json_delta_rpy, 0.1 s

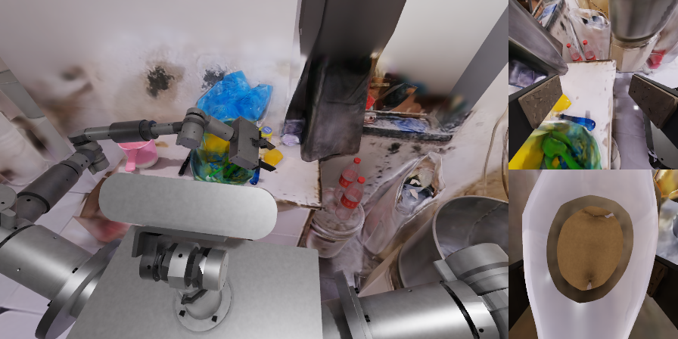R 200 -732 82, 10 -12 -99, 0 -99 12, 76. L 466 -49 436, 26 -70 -67, -96 -12 -26, 78. Camera -116 -74 982, 68 10 -72, 14 -99 0

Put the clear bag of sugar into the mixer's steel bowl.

{"right": {"position": {"x": -0.3, "y": -0.4, "z": -0.5}, "rotation": {"roll": 0.1, "pitch": -0.2, "yaw": 0.3}, "grip": 0.72}}
